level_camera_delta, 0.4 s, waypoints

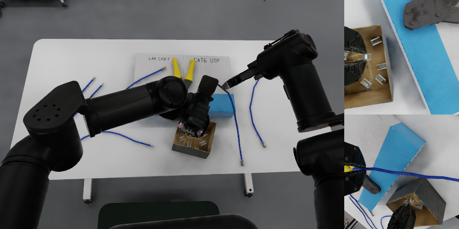R 226 724 428, -61 79 -4, -60 -49 -63, 4. L 113 803 289, 6 99 15, 92 0 -38, 12. Camera 862, 6 92 40, 100 -6 0

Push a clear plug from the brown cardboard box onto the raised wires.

R500500500500500500496 L499443502506508501488
